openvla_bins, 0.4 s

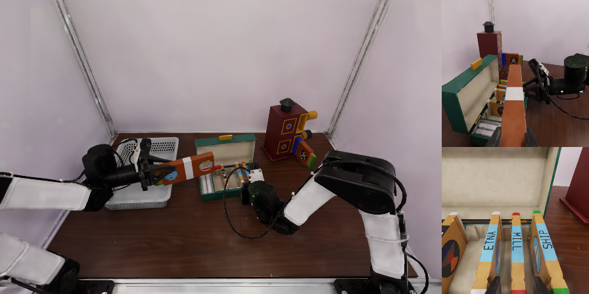R 109 131 789, -16 -40 90, 99 -12 12, 28. L -157 59 646, 93 -18 31, 35 58 -73, 21. Camera 659, 0 -77 -63

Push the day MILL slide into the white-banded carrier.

128 128 128 128 128 128 0 128 128 128 128 128 128 0
